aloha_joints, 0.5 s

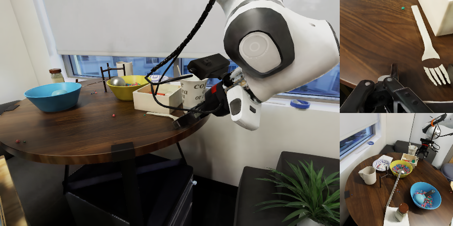R joints -26 38 -13 -93 40 85 29, 505 -186 12, -12 77 -62, 99 14 -1, 63. Camera 161 -481 246, 64 64 -42, 70 -71 -2
[-0.447, 0.662, -0.231, -1.621, 0.699, 1.490, 0.503, 0.71]

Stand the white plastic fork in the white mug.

[-0.451, 0.656, -0.222, -1.629, 0.711, 1.496, 0.501, 0.11]
